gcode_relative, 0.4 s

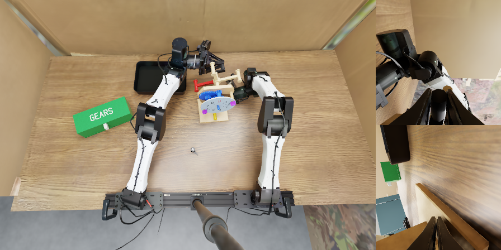R 469 -112 23, -4 86 -50, 3 -50 -86, 0. L 537 -103 217, -9 -100 -1, 1 -1 100, 18. Camera 33 34 893, 33 1 -94, -1 -100 -1

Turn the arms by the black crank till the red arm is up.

T1 G91 G1 X0.4 Y0.0 Z0.0 A0.0 B0.2 C0.0 S0.4
T2 G91 G1 X-2.0 Y11.0 Z3.5 A0.0 B0.0 C0.0 S12.2
